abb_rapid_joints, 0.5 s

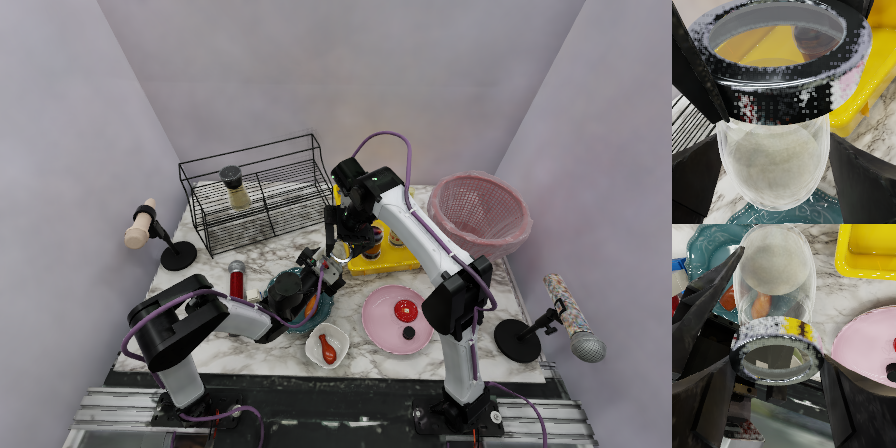R joints 34 118 126 -79 -8 29, 330 -28 205, 17 30 -94, 14 -95 -28, 68. L joints -48 102 33 67 -14 22, 348 5 128, 83 -56 -4, -53 -75 -39, 82. Camera -104 -24 846, 63 1 -78, 2 -100 0
T_ROB_R: MoveAbsJ [34.2,118.3,126.0,-78.7,-8.4,28.6], vmax, fine, tool0;
T_ROB_R: g_MoveTo 68.1;
T_ROB_L: MoveAbsJ [-47.7,102.4,33.3,66.9,-13.8,22.4], vmax, fine, tool0;
T_ROB_L: g_MoveTo 82.0;

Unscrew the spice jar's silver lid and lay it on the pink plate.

T_ROB_R: MoveAbsJ [30.0,102.5,98.0,-70.1,-2.9,48.1], vmax, fine, tool0;
T_ROB_R: g_MoveTo 26.9;
T_ROB_L: MoveAbsJ [-47.3,102.5,33.9,66.6,-13.8,22.0], vmax, fine, tool0;
T_ROB_L: g_MoveTo 41.9;
